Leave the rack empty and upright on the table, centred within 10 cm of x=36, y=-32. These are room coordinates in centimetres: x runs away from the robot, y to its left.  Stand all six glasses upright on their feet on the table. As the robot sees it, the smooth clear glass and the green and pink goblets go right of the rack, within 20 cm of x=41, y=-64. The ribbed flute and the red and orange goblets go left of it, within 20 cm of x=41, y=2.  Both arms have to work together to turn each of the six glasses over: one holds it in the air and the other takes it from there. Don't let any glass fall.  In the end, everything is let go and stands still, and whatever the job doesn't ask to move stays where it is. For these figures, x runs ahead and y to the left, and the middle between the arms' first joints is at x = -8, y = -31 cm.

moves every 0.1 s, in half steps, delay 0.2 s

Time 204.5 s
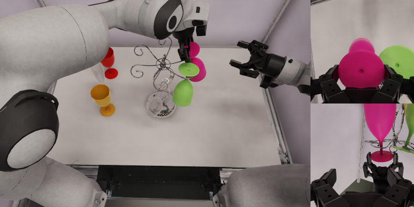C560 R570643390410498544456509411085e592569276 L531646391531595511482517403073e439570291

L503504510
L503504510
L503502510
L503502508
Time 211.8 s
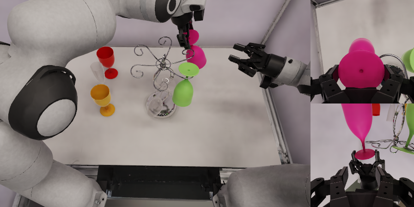C560 R570643390411498545455509411047e592569276 L534645407534594510481517403073e443574304

L563466466480502496490
L572460455477502494490
L578458451475504492490
L561468464479502494490
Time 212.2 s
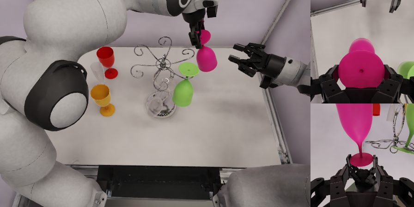C560 R570643390411498545455509411047e592569276 L544642404535594502478510403073e447577309

R486496505 L546476476484500495490
R477494510 L533482485486498497490
R459492518 L519488490490496499490
R450490521 L511490493492496501490
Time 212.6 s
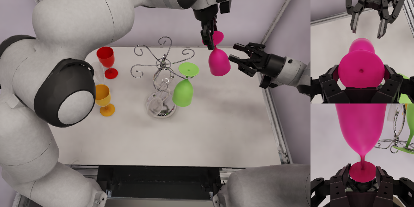C560 R570643391411498545455509411047e592569275 L553638398538592492474503403073e449579312

R457492516 L508490495494496501490
R461494516 L503490494494496501490
R467494513 L504490496496494500490
R471494515 L501492494496494500490
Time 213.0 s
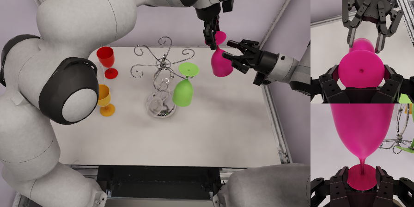C560 R564642393411498545455509411047e591569276 L555638398539592490474501404073e450580314

R471494513 L502492496
R479494510 L500496498
R481494510
R483494510 L496500502
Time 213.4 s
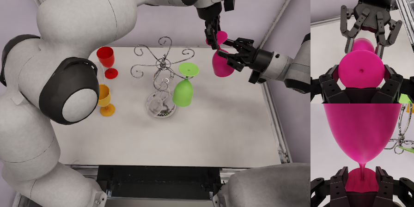C560 R560642395411498545455509411047e590569276 L555637397539592490476499403073e450580314

R481494512 L496500502
R477492512 L496502502
R481494512
R487494509
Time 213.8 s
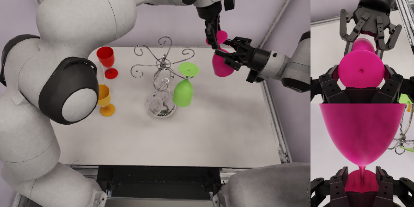C560 R558641396411498546454509411047e590569276 L555637397539592489476499403073e450580314

R493494507
R495494507
R497494506
R497496506
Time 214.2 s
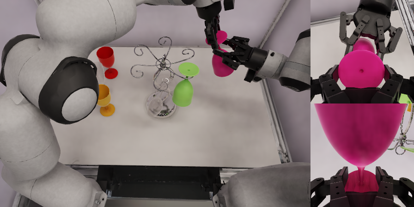C560 R556641396411498545455509411047e590569276 L555637397539592489476499403073e450580314

R497496506
R498498504
hold
hold
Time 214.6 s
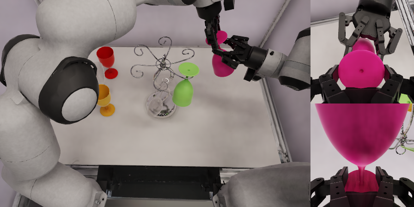C560 R556641397411498545455510411047e590569276 L555637397539592489476499403073e450580314

R504502502
R504502502
R504502502
hold
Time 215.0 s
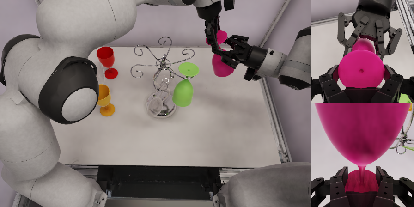C560 R555640397411498545455509411047e590569276 L555637397539592489476499403073e450580314

hold
hold
hold
hold
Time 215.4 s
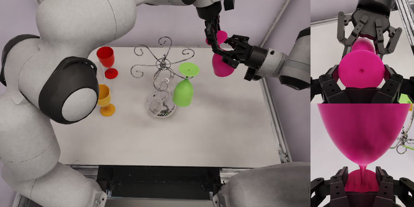C560 R556640397411498545455509411047e590569276 L555637397539592489476499403073e450580314

R498502500500498500460
R498502500500498500460
R500502500500498500460
R500502500500498500469
R500502500500498500485
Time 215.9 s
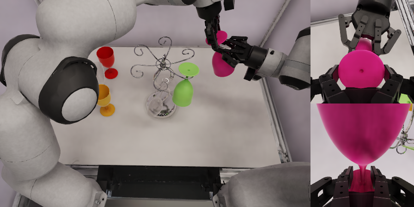C560 R556640397411498545455509411023e590569276 L555637397539592489476499403073e450580314

R500502500500498500491
R502502500500498500491
R502504500500498500491
R502502500
R502502500
